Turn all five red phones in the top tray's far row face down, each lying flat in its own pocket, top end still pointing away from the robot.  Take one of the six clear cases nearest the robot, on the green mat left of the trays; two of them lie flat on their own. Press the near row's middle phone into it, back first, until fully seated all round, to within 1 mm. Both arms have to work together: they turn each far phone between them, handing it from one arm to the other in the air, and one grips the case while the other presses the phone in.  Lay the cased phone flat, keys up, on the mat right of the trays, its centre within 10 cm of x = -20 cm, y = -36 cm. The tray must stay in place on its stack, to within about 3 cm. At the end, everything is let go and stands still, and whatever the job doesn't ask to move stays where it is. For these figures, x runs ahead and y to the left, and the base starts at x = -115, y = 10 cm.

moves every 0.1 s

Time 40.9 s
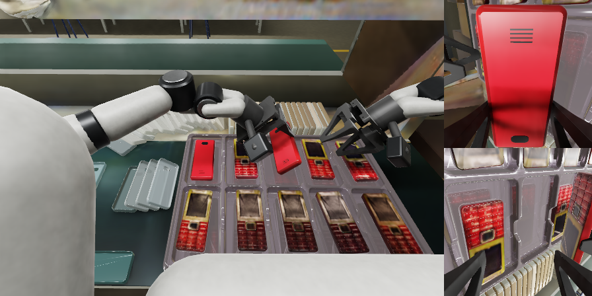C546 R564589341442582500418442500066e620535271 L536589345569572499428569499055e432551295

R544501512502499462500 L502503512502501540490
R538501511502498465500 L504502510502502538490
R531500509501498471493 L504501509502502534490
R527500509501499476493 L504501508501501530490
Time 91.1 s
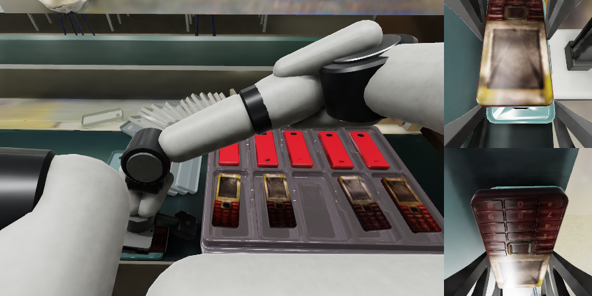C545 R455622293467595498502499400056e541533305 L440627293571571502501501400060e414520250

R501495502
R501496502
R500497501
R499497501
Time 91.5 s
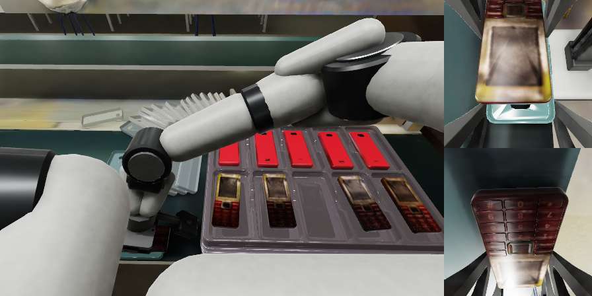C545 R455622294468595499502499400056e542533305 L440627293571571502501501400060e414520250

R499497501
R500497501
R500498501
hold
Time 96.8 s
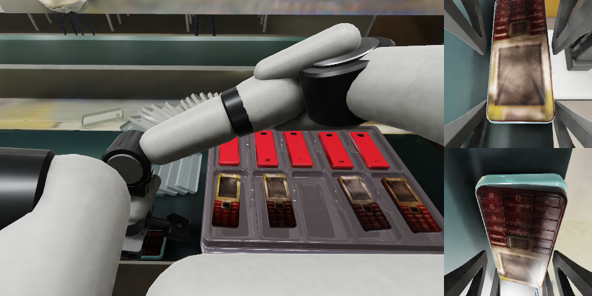C545 R452623292473596500500500400063e536533303 L440627293571571502501501400060e414520250

R500490499500499503500
R501487501500499504500
R498489504501500503500
R498494503
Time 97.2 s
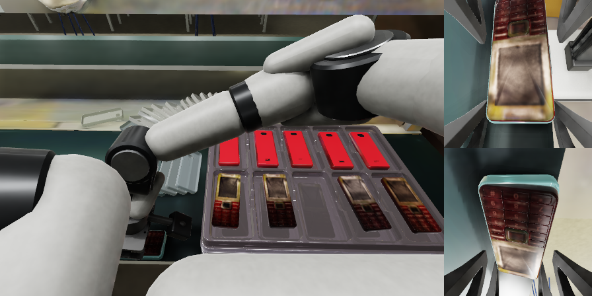C545 R453621292471596499502500400063e538532304 L440627293571571502501501400060e414520250

R498497501500500501460
R498498501500500501460
R498500501500501501473
R498501501500500501493
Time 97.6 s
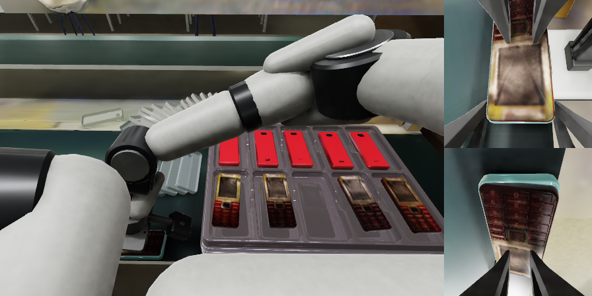C545 R453620292471596499502500400019e538532304 L440627293571571502501501400060e414520250

R499504501
R499505501
R498506500
R500508500
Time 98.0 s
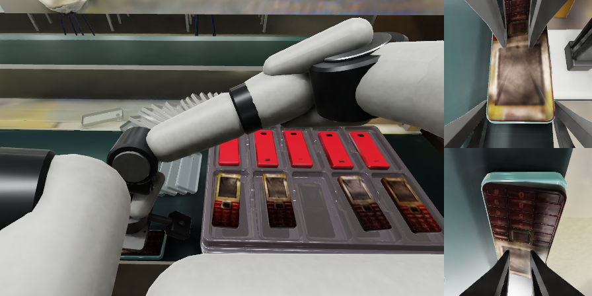C545 R453622293470595500501500400019e538533304 L440627293571571502501501400060e414520250

R500508499
R500508499
R500507500
R500508500
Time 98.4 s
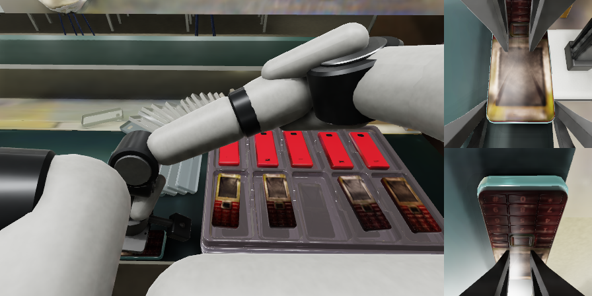C545 R453623293470595499502500400019e538534304 L440627293571571502501501400060e414520250

R500508500
R500505500
R500504500
R500504500
R500504500
R500504500
R500504500
R500504500
R500504500
R500504500
R500504500
R500504500
R500504500
R500504500
R500504500
R501501500 L500500500500500500516
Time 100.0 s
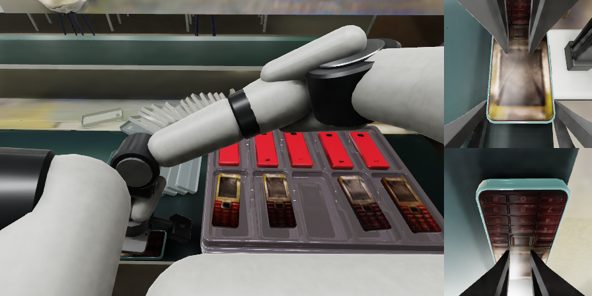C545 R453624293470595499502500400020e538534304 L440628293571571502502501400061e414520250

R501498500 L500500500500500500516
R502495500500501500540 L499500500500500500512
R501492500500501500540 L498499500
R502495501501500500540 L492493500
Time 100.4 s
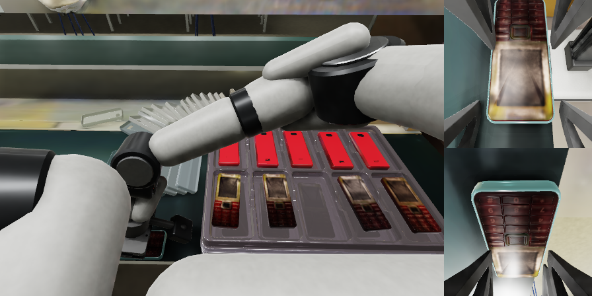C545 R453623292470595498502499400059e538534304 L440627293571571501501501400074e414520250

R500497503501500500524 L487488500
R501501502501500500512 L480483499
R501503502 L477480500
R501506502 L479481501
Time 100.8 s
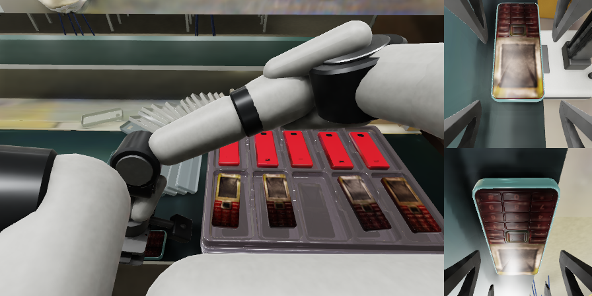C545 R453622292469595499502499400076e538533304 L434621292571570501501500400074e415517250

R502509502 L481484501
R503511501 L488489501
R502512502 L493494501
R500508503 L497497500
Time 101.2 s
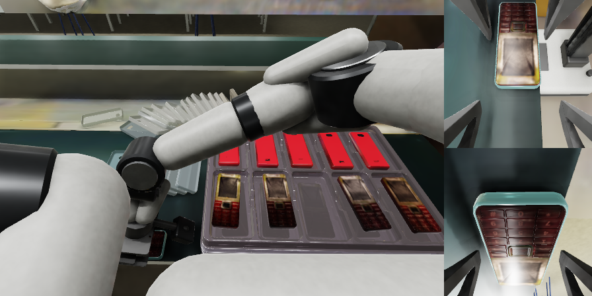C545 R454626292470595499501500400076e539535304 L430618292571571501501500400074e416515249

R501506501 L498498500
R500503500500500500473 L497498501
R500503500500500500473 L497498501
R499502500500500500486 L497498500
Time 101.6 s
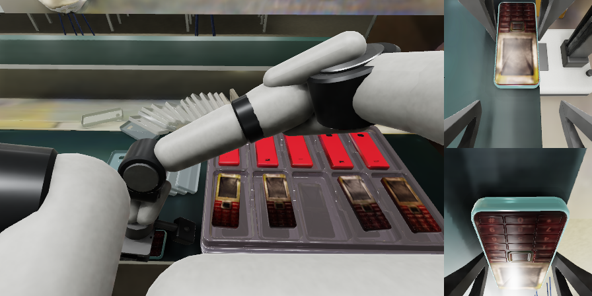C545 R454627292470595499501500400060e539535304 L430618292571571501501500400074e416515249

R500502501501500500491 L498498500
R500502501501500500491 L499499501
R500502500500500500491
R500495500
R500488500
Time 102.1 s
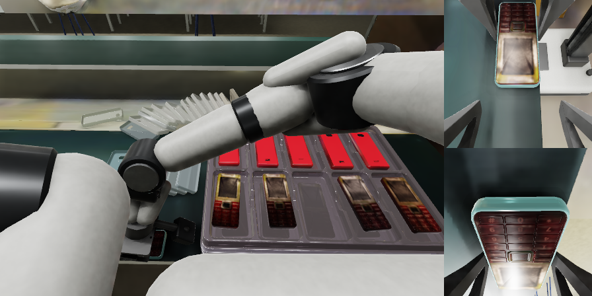C545 R454626292470595499501500400060e539534304 L430617292571571501501500400074e416514249

R500472501
R499458501
R504451507502502500490
R512451510502503499490
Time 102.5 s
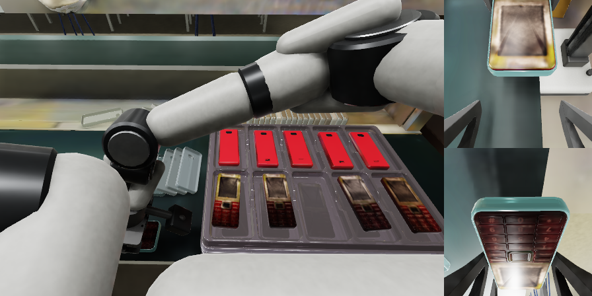C545 R455610292469595498501498400060e543526304 L430617292571571501501500400074e416514249

R523457520502506499490
R531464527502508500490
R545479534501512499490
R552488538501514499490
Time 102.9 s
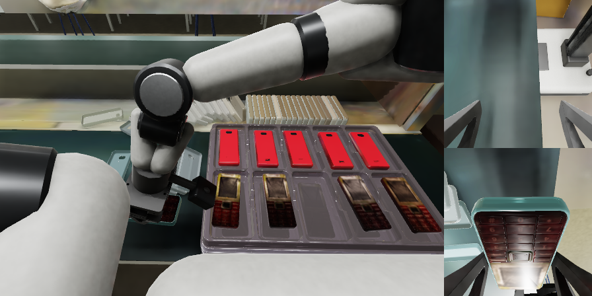C545 R468599302469595502489499401060e557517303 L430617292571571501501500400074e416514249

R562495542501517499490
R569497544501519499490
R578498545501521500490
R584498543500522500490
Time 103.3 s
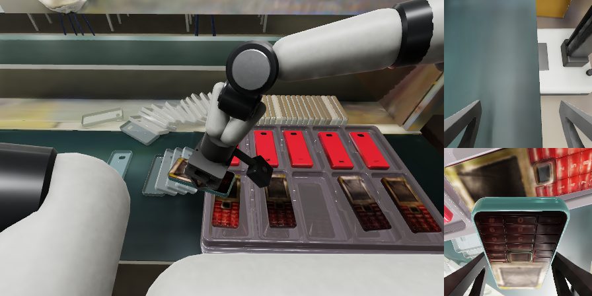C545 R496598320472595511463500407060e580514296 L430617292571571501501500400074e416514249

R591498539500524500490e556487461
R595498536500526500490
R599496529501526500490
R599495526501527500490
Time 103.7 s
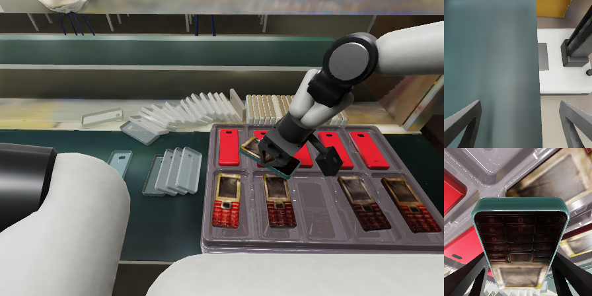C545 R534598334478596519433499426060e600510280 L430617292571571501501500400074e416514249

R602496515500527500490
R603496510501527500490
R602496504501527499490
R600496501501527499490
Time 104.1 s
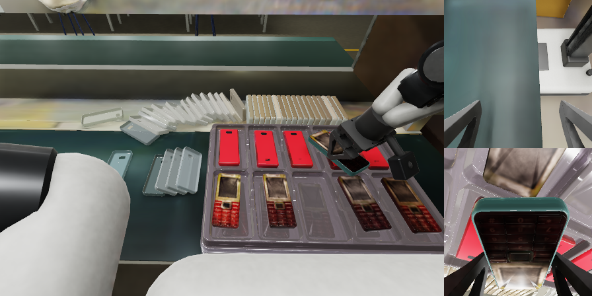C545 R574598338487596526411500455060e610508263 L430617292571571501501500400074e416514249

R594496499501526500490
R591497499501525500490
R584499498500522500490
R578499498500520500490
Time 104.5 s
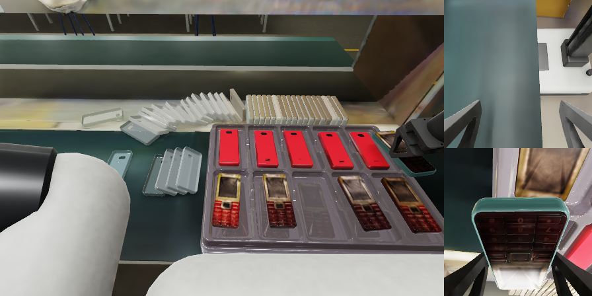C545 R610598337497596528401501488060e614509254 L430617292571571501501500400074e416514249

R568498499500518500490
R561497500501517500490
R550502499500514500490
R543506498500512501490
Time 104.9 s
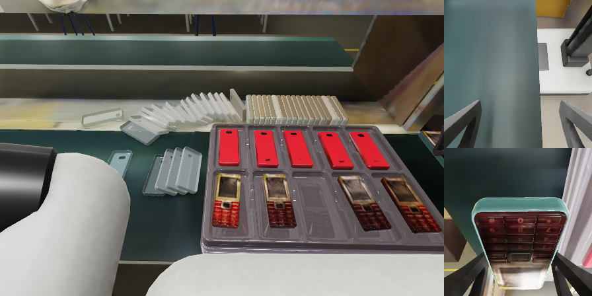C545 R635598337505596529401502510060e615511256 L430617292571571501501500400074e416514249

R530518499500508501490
R520528501500506501490
R508537502
R502539503
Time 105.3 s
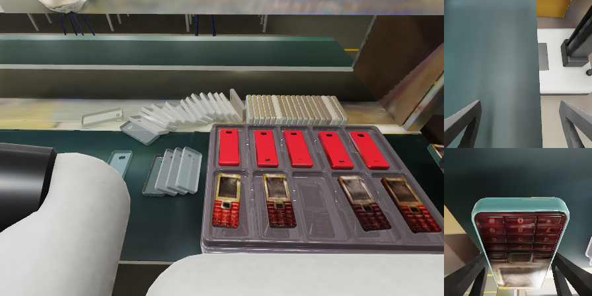C545 R644610337507596528402502518060e616516261 L430617292571571501501500400074e416514249

R498537502
R498534501e505518508
R499524502e505515505
R500518500
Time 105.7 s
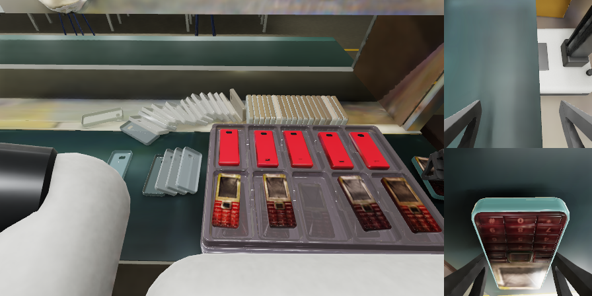C545 R642623337505596527402500518060e617523265 L430617292571571501501500400074e416514249

R502512499
R501507504
R502503504
R502501504
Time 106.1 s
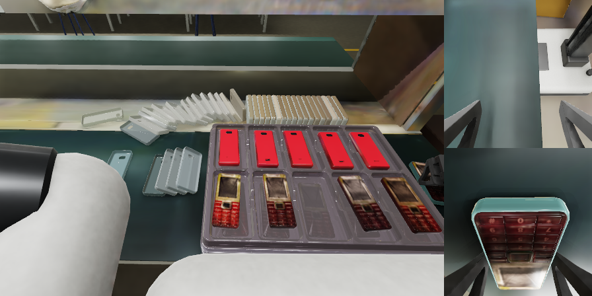C545 R642626336504596527402500518060e617525265 L430617292571571501501500400074e416514249

R502500503
R502500503
R502499503
R502499503
R502499502
R502499502
R502499502
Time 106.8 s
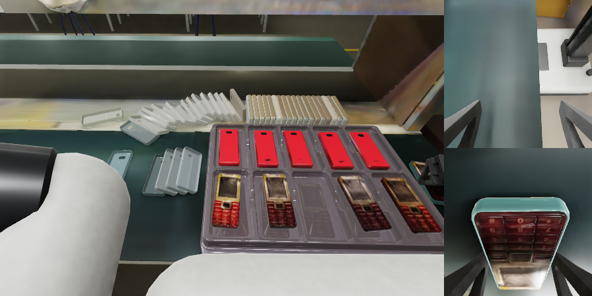C545 R643626337505596528402500518060e617525265 L430617292571571501501500400074e416514249

R501499502
hold
R501499501500500500516
R500500501500500500516
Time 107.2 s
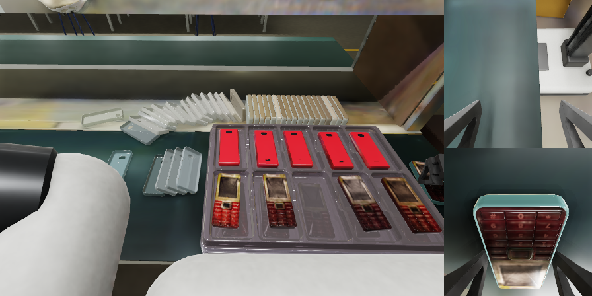C545 R643626337506596528402501518068e617525266 L430617292571571501501500400074e416514249

R500500500500500500512
hold
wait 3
R499494499
R500487499
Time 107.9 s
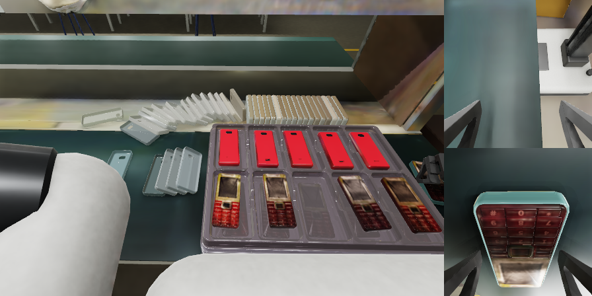C545 R643625338506596528402501518074e617524265 L430617292571571501501500400074e416514249

R499473501
R501462500
R501457500
R501458500
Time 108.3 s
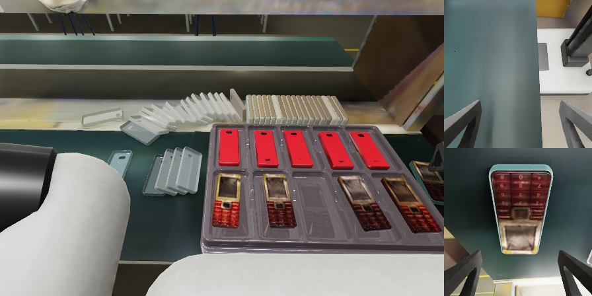C545 R643612338506596528402501517074e617518261 L430617292571571501501500400074e416514249

R500468500
R499477501
R497488500
R497495500
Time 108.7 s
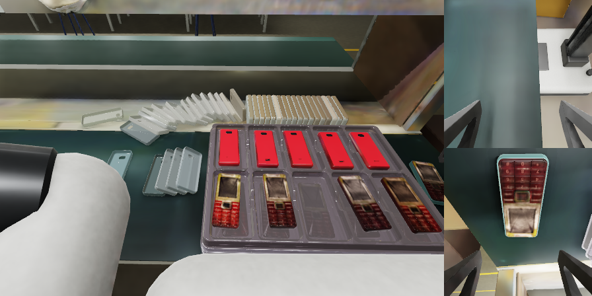C545 R643604338507596528402502518074e616515259 L430617292571571501501500400074e416514249

R498498500
R498498500
R498498500
R498498501
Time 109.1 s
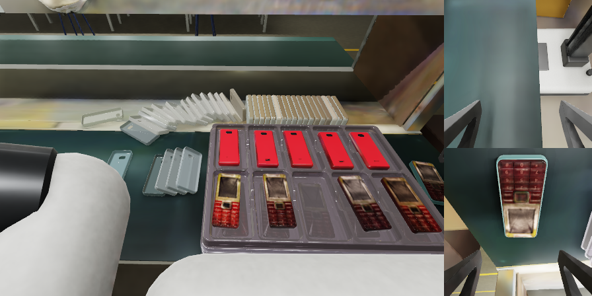C545 R643604337506596528402501518074e616515259 L430617292571571501501500400074e416514249

hold
hold
hold
hold
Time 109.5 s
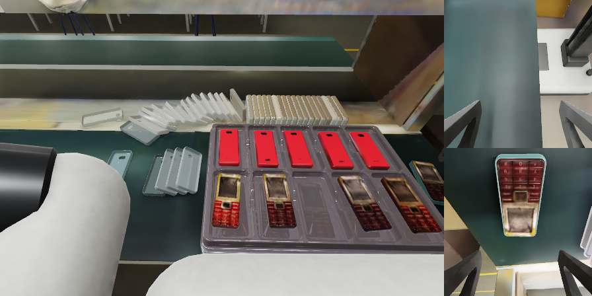C545 R643604338506596528402501518074e616515259 L430617292571571501501500400074e416514249

hold
hold
hold
hold
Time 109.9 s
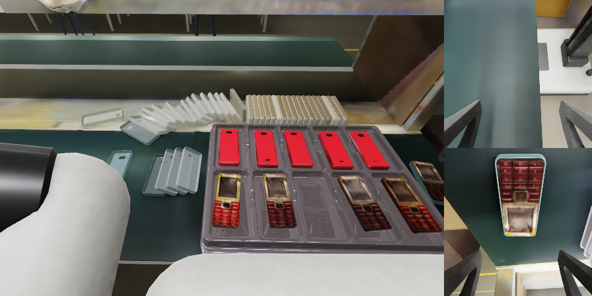C545 R643604338506596528402501518074e616515259 L430617292571571501501500400074e416514249

hold
hold
hold
hold
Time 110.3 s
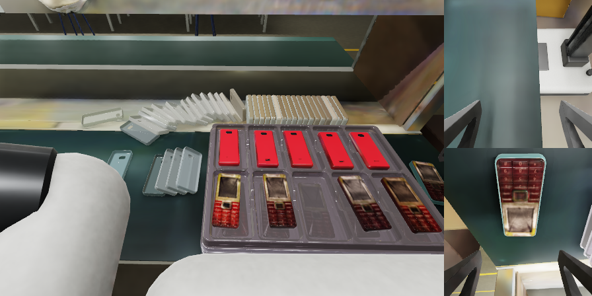C545 R643604338506596528402501518074e616515259 L430617292571571501501500400074e416514249

done
